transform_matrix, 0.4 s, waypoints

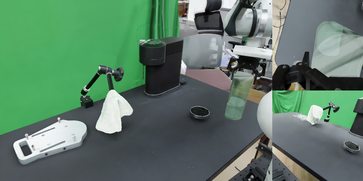R 384 -413 183, 0 0 -100, 91 42 0, 83. Camera -80 487 596, 73 -51 -46, -57 -82 0
matrix: -0.418 0.908 0.001 0.384 0.908 0.418 0.004 -0.413 0.003 0.002 -1.000 0.183; gripper: 0.083

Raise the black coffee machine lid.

matrix: -0.413 0.910 0.007 0.393 0.910 0.413 -0.022 -0.406 -0.023 -0.003 -1.000 0.251; gripper: 0.084
